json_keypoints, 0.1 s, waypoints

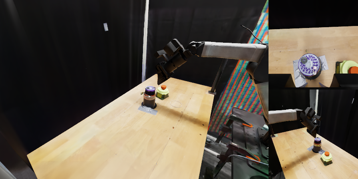R 537 94 184, 68 2 -73, 3 -100 0, 23. Camera 274 648 467, 56 -67 -49, -76 -65 1
{"arm": {"points": [455.7, 91.3, 271.6, 536.8, 115.0, 183.8, 538.0, 72.2, 183.8]}}

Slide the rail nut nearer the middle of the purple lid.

{"arm": {"points": [480.8, 91.9, 245.2, 562.2, 115.8, 157.7, 563.8, 72.9, 158.0]}}
